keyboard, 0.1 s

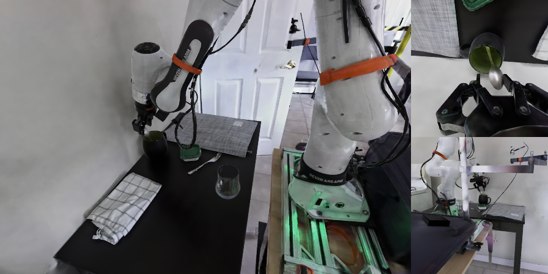R -259 416 685, -27 92 27, -33 17 -93, 55. Camera 572, -2 56 83, 100 3 0

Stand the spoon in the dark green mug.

> d2 r1 s1 x1
